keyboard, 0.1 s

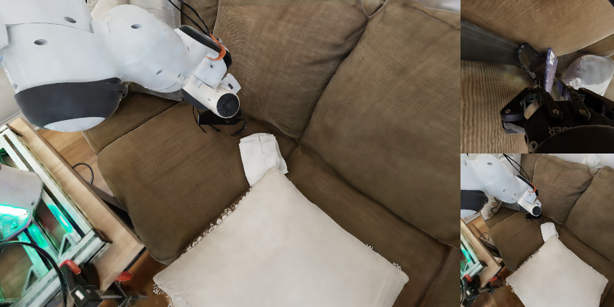R -172 669 682, -33 57 75, -93 -34 -15, 36. Camera 741, -10 86 49, 99 11 0

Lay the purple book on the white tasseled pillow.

> a3 f4 w5
